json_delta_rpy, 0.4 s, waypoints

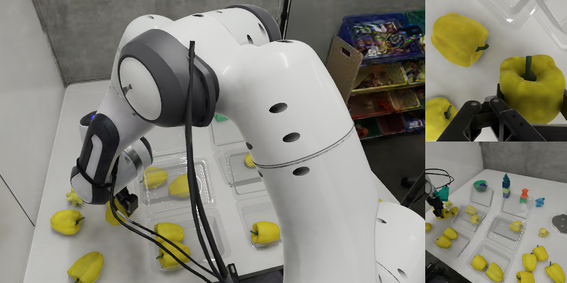R 494 331 112, 3 2 -100, -75 -66 -3, 61. Camera -112 214 860, 73 -19 -66, -26 -97 0

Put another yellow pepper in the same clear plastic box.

{"arm": {"position": {"x": -63.1, "y": -159.9, "z": 40.4}, "rotation": {"roll": -0.7, "pitch": 1.7, "yaw": -31.0}, "grip": 0.39}}
